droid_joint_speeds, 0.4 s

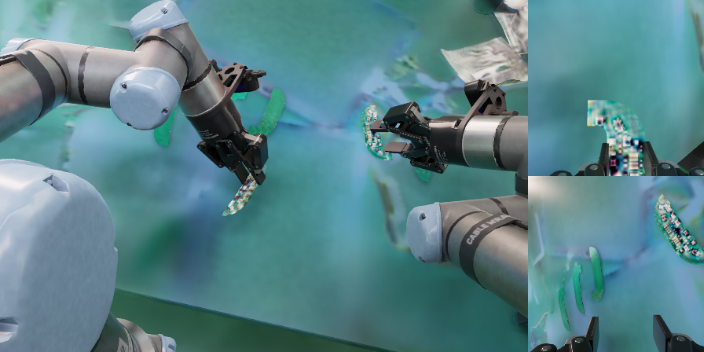R joints -71 -96 -137 0 120 50, 470 -142 152, 33 64 -70, -23 -66 -71, 51. L joints -86 -94 -125 -71 61 22, 371 68 98, -26 -51 -82, -14 -82 56, 32. Camera -2 3 861, 44 5 -89, 20 -98 4

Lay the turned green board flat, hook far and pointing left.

[0.01, -0.49, 0.54, -1.60, -0.70, -0.30, 0.41, -0.40, -0.21, -0.19, 0.60, 0.56, -0.71, 0.80]
